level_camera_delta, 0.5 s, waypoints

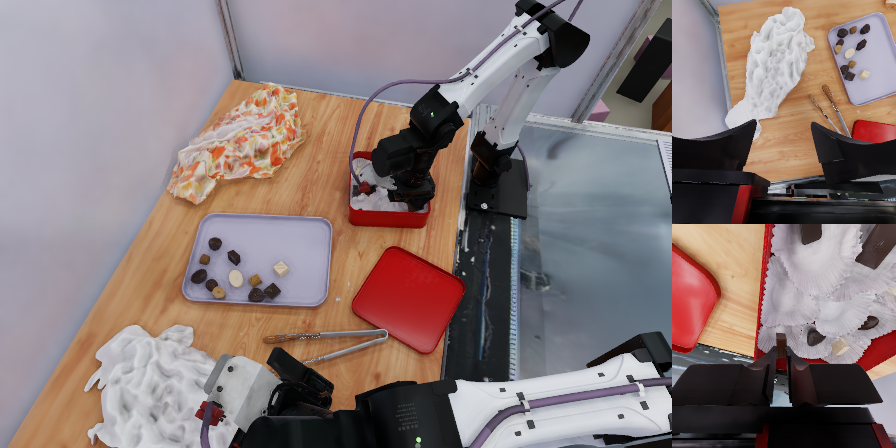R 173 767 568, -14 99 -3, -21 0 98, 15. L -92 585 84, -70 64 30, 39 0 92, 86. Camera 817, -1 83 55, 100 1 0

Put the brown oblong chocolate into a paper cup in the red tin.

R496513497500500499513 L500500500
